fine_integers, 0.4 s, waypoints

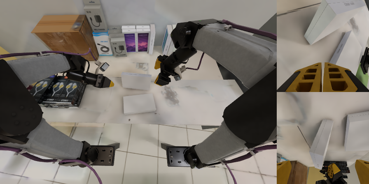R 369 -83 139, 0 50 -87, -100 8 5, 88. L 339 158 92, 7 -79 -61, -46 -57 68, 0. Camera 84 3 525, 43 2 -90, 1 -100 -2
36870,-8270,13881,-18475,20210,5434,8766,33937,15834,9233,21982,-4905,3378,0

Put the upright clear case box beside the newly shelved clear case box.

36065,-8270,13590,-18132,21323,5614,8791,32551,16268,9039,22090,-3163,1731,0
